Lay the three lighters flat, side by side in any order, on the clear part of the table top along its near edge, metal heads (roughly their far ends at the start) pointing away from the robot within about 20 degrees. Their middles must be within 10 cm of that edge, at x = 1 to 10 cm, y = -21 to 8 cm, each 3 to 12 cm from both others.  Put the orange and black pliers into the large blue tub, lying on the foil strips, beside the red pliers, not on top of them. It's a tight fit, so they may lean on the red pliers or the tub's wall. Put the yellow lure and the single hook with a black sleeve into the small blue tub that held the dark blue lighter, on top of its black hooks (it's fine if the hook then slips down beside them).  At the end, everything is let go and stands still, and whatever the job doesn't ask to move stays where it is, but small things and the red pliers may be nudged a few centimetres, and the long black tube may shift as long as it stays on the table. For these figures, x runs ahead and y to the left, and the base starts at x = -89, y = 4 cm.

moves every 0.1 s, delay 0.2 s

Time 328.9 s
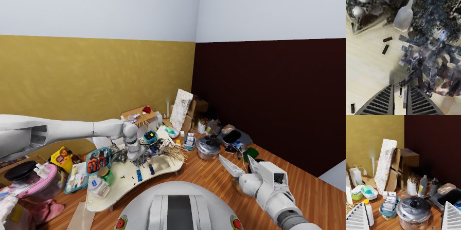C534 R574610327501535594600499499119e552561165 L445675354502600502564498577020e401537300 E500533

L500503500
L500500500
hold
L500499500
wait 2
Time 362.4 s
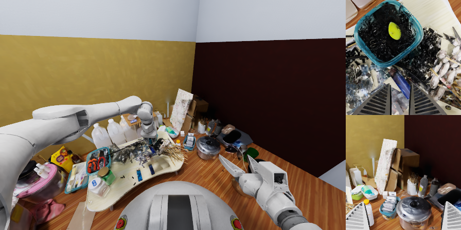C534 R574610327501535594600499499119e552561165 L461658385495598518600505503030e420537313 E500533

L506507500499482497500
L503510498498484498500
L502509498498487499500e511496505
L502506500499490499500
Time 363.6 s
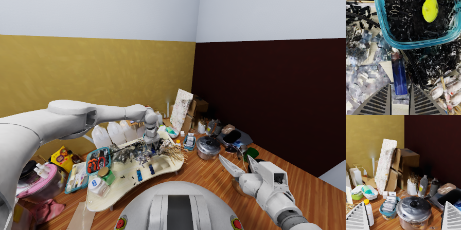C534 R574610327501535594600499499119e552561165 L464668382494599510587500549030e428536317 E500533

L502501497
L502500497
L502500497
L501500498
hold
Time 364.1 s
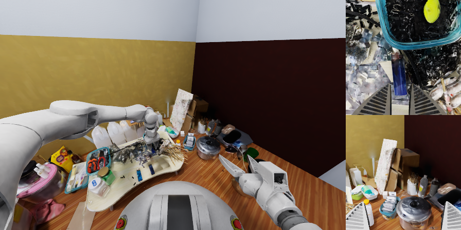C534 R574610327501535594600499499119e552561165 L464669382494599509586500550030e429536317 E500533

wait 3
L500502500500497500500
L499504501500494500500
L498506502501493500500
L497506502501492500500
L498505502500493500500
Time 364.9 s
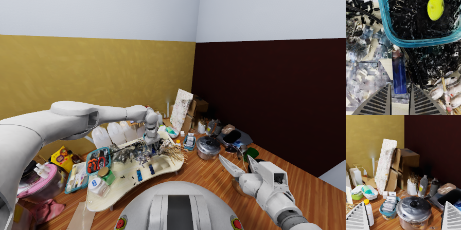C534 R574610327501535594600499499119e552561165 L464669382494599509584500554030e429537317 E500533

L498505501500496500500
L498506502
L498506502
L499506502
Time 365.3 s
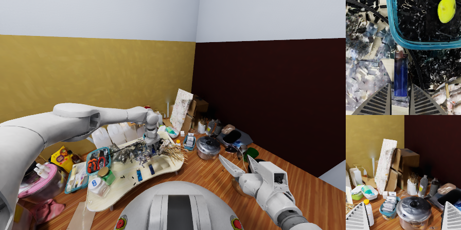C534 R574610327501535594600499499119e552561165 L464672382494599508580500560030e429539317 E500533

L499505502
L498506502
L498506502
L500500500
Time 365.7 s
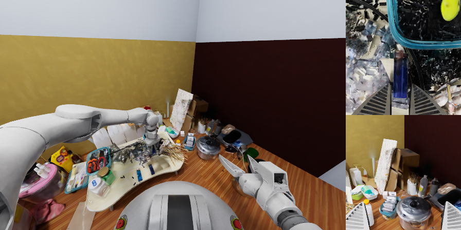C534 R574610327501535594600499499119e552561165 L464673382494600508580500560030e430540317 E500533

L500500500
hold
L497501502
L497501502
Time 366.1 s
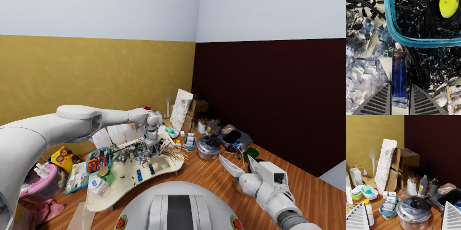C534 R574610327501535594600499499119e552561165 L465674382494600508580500560030e431540317 E500533

L497502502
L499501501500500500485
L500501501500500500485
L500500501500500500493
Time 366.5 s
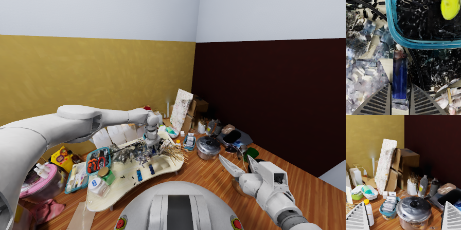C534 R574610327501535594600499499119e552561165 L464674382494599508580500560026e431540317 E500533

L500500500500500500495
L500500500500500499495
L500500500500500500495
L500500500500500500505
hold
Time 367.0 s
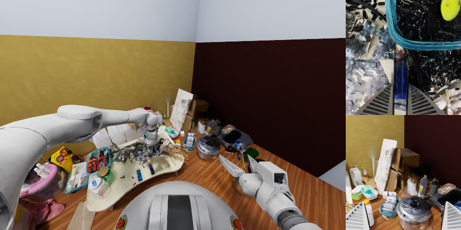C534 R574610327501535594600499499119e552561165 L464674382494599508580500560021e431540317 E500533

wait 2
L504498495
L507495490
L511487484500501500500
L513479482499502499500
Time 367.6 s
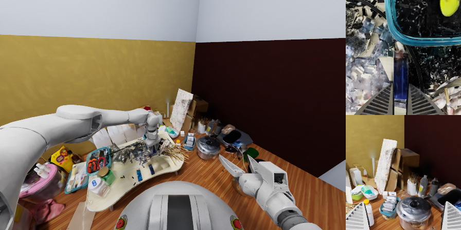C534 R574610327501535594600499499119e552561165 L465674382494600508580499560021e430540317 E500533

L509479475499503499500
L502481472499503499500
L499484469499503499500
L493489469499503499500
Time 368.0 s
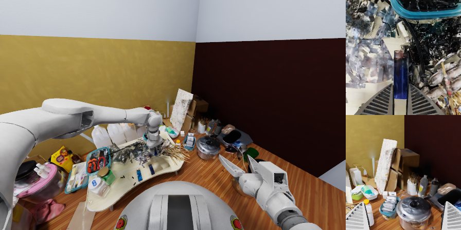C534 R574610327501535594600499499119e552561165 L470668371495600507582500557021e424534315 E500533

L489495468499503499500
L485498467499503500500
L491498480
L491500480500501499500
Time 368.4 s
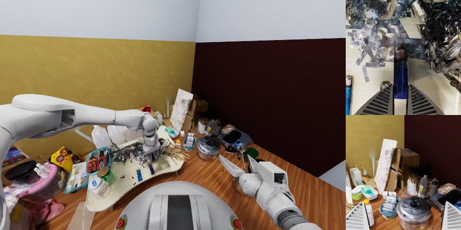C534 R574610327501535594600499499119e552561165 L467665358497600505585500552021e415530311 E500533

L488502473499503499500e484492489
L488503469499503499500e485491489
L494498485
L496504491
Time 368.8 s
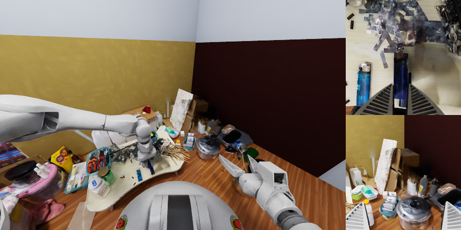C534 R574610327501535594600499499119e552561165 L463667346497600503587501549021e409528307 E500533

L497510491
L497512489499500500500
L498511491e503498503
L498509493e504496503
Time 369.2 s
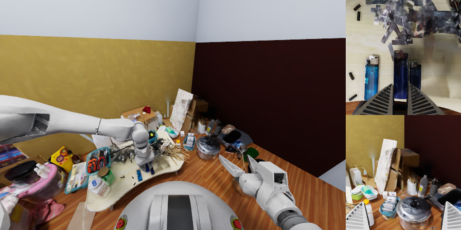C534 R574610327501535594600499499119e552561165 L461669341498600504588500548021e406528305 E500533

L500504499
L501503499
L500504497
L500504496
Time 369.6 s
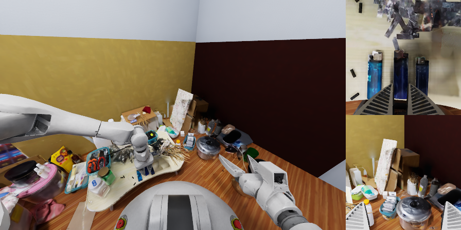C534 R574610327501535594600499499119e552561165 L460672339498600503588501548021e407528306 E500533

L500504496
L499505496e503497502
L499503498e504495503
L502499502501501499514
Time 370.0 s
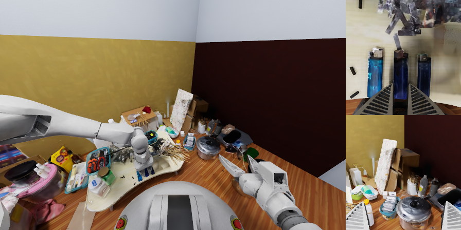C534 R574610327501535594600499499119e552561165 L460674337498600503588501548021e407528306 E500533

L502498502501500499512
L501499501500500500508
hold
hold
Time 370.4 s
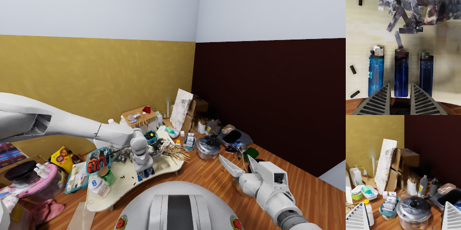C534 R574610327501535594600499499119e552561165 L460674336498600503588500548031e408528306 E500533

hold
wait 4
L500493499
L500486499
L501471500
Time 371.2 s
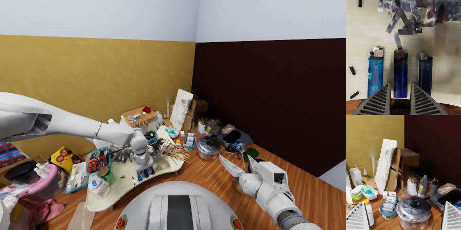C534 R574610327501535594600499499119e552561165 L460674337498600503588500548031e408527306 E500533

L501460500
L501455502
L501455502
L501472501
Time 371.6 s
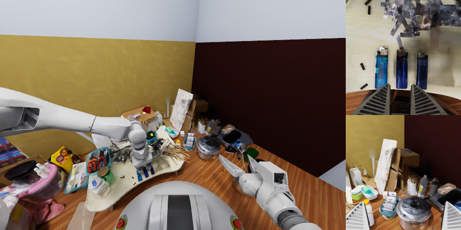C534 R574610327501535594600499499119e552561165 L460662336498600503588501548031e405521304 E500533

L501490501
hold
hold
hold
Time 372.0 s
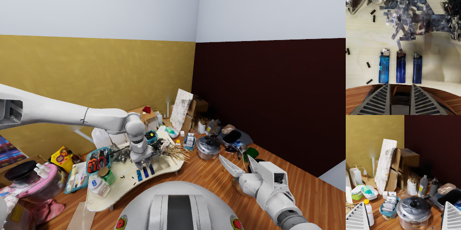C534 R574610327501535594600499499119e552561165 L460653337498600504588500548031e402516300 E500533

hold
hold
hold
hold
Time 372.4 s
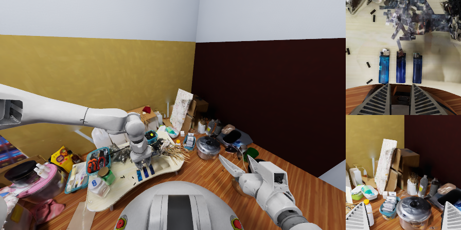C534 R574610327501535594600499499119e552561165 L460653337498600504588500548031e402516300 E500533

hold
hold
hold
hold
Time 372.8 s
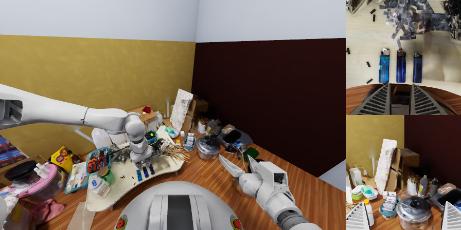C534 R574610327501535594600499499119e552561165 L460653337498600503588500548031e402516300 E500533

hold
hold
hold
hold
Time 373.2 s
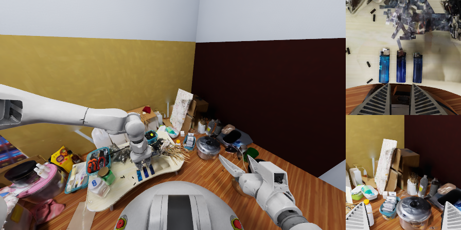C534 R574610327501535594600499499119e552561165 L460653337498600503588500548031e402516300 E500533

done
